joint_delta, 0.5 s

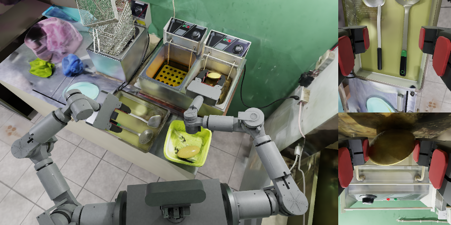R joints 2 102 -18 -62 -144 -95 108, 757 -314 248, 80 -46 -39, 50 87 0, 91. L joints -21 61 -4 -84 -103 89 62, 515 270 190, 21 -20 -96, -82 50 -29, 106. Camera -14 12 1239, 47 -2 -88, -7 -100 -2

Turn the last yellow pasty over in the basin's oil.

R507495510494510499493515 L500500500500500500500501
